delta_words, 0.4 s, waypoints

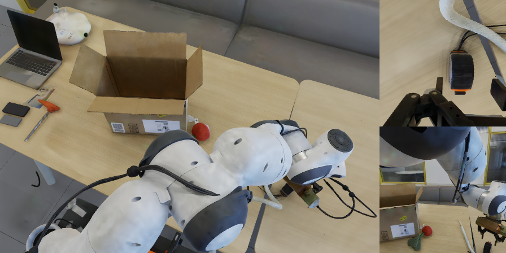R 378 939 350, -1 100 4, -60 -3 80, 62. Camera 1043, 0 85 53, 100 0 0

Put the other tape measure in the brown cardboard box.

R right 3 down 55 away 2 tipaway 0 close 1
